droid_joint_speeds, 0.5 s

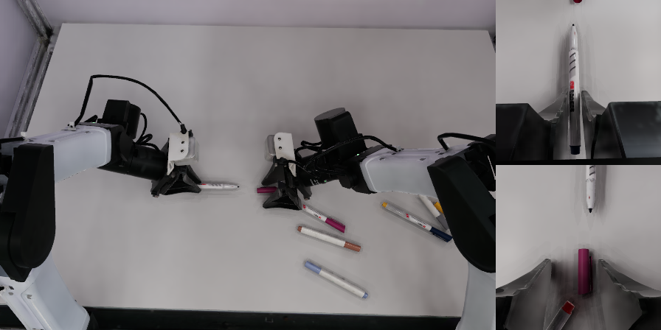R joints 28 119 61 7 -56 -43, 314 9 20, -9 90 -43, 100 8 -4, 45. L joints -5 109 57 -29 59 76, 321 154 33, 2 -86 -50, -100 -5 3, 9. Camera -21 40 780, 46 1 -89, 3 -100 0

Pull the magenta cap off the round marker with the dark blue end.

[-0.04, -0.07, 0.00, -0.21, 0.01, -0.02, 0.51, 0.00, -0.26, -0.33, 0.04, -0.02, 0.03, 1.00]
